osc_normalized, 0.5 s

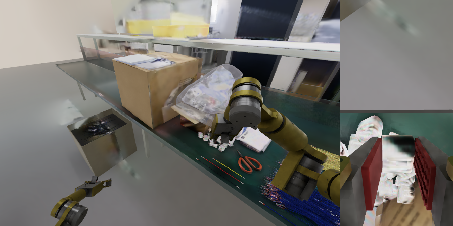R 524 -220 89, 43 -9 -90, 14 99 -3, 23. L 569 423 -274, 74 1 -67, 2 -100 1, 83. Base. Camera 52 -2 533, 85 0 -53, 0 -100 -1

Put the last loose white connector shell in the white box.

[0.117, -0.241, -0.089, 0.000, 0.158, 0.349, 0.60, 0.000, 0.000, 0.000, 0.000, 0.000, 0.000, -1.00, 0.000, 0.000, 0.000]
